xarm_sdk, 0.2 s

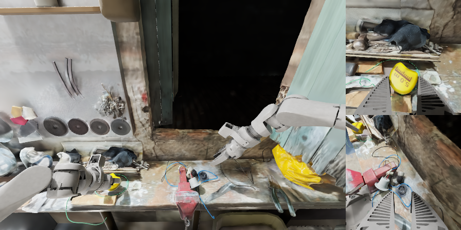R 558 -180 165, 26 43 -87, 86 -50 0, 44. L 502 336 81, 56 3 -83, 6 -100 0, 71. Base. Camera 58 24 699, 87 0 -48, 0 -100 -1
right.set_servo_cartesian([558.3, -179.8, 165.0, 179.7, -30.0, 59.8])
right.set_gripper_position(314)
left.set_servo_cartesian([502.0, 336.4, 81.5, -179.9, -34.3, 3.3])
left.set_gripper_position(500)
base.move(0.0, 0.0, 0.0)

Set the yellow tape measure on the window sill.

right.set_servo_cartesian([558.3, -180.0, 164.9, 179.7, -30.0, 59.8])
right.set_gripper_position(313)
left.set_servo_cartesian([498.0, 334.2, 91.5, -179.8, -34.3, 3.1])
left.set_gripper_position(450)
base.move(-0.1, 0.0, 0.0)
